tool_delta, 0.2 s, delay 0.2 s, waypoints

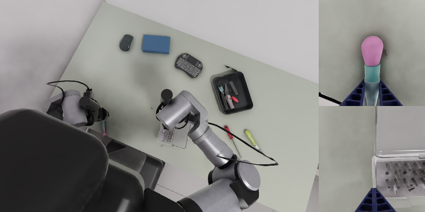R 36 825 82, 1 100 0, -24 1 -97, 2. L -287 868 78, 1 100 1, 98 -1 21, 18. Camera 885, 0 99 16, 100 0 0

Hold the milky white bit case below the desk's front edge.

R514518497500499535498 L500500500499500501482
